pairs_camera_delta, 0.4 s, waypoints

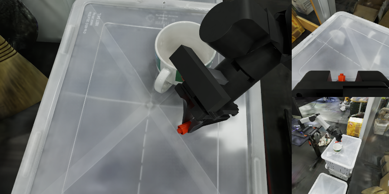R 82 50 508, -62 64 46, -48 -77 43, 14. Camera 529, 0 -45 -89

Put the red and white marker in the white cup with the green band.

position x=-21 y=-51 z=-81 rotation rx=-5.2 ry=-10.8 rz=+4.7 grip=-14
